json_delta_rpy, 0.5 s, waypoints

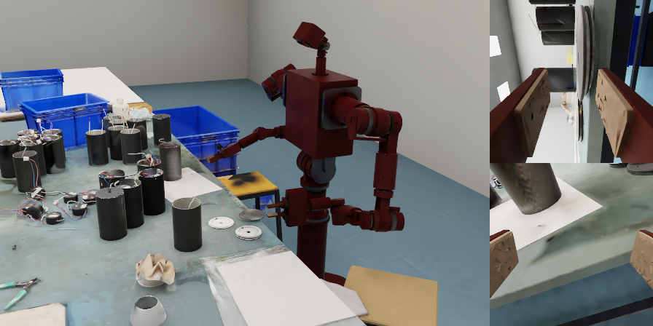R 337 -419 41, 93 0 -38, -13 -94 -31, 74. L 268 153 19, 100 -6 -1, -1 0 -100, 29. Camera 948 1740 843, -32 -88 -34, -94 34 0

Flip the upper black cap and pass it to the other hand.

{"right": {"rotation": {"roll": 0.0, "pitch": 0.1, "yaw": 0.0}}, "left": {"position": {"x": -2.5, "y": -2.7, "z": -5.1}, "rotation": {"roll": 0.0, "pitch": -0.5, "yaw": -0.5}, "grip": 0.38}}
